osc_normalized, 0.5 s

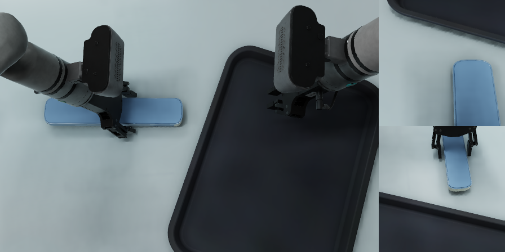R 365 -131 131, 6 34 -94, 98 -17 0, 19. L 400 115 20, -5 -43 -90, -99 11 0, 64. Camera 155 27 826, 25 -3 -97, -10 -99 0

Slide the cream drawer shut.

[0.000, 0.000, 0.000, 0.000, 0.000, 0.000, 0.45, 0.012, 0.128, 0.274, 0.001, -0.004, 0.000, -1.00]
